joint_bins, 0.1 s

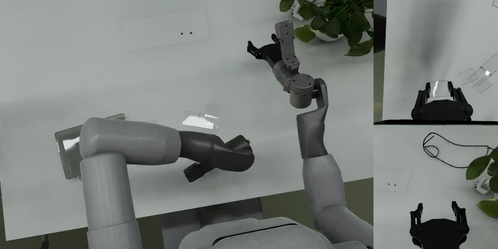R joints 8 7 -2 -86 4 40 8, 574 -217 114, 81 13 -58, 14 -99 -2, 72. L joints -82 3 123 -97 54 -46 -41, 241 -40 55, 0 0 -100, 93 36 0, 43. Camera 220 83 1131, 13 -2 -99, -16 -99 0

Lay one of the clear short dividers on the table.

128 128 128 128 128 128 128 255 128 127 128 126 156 118 148 131
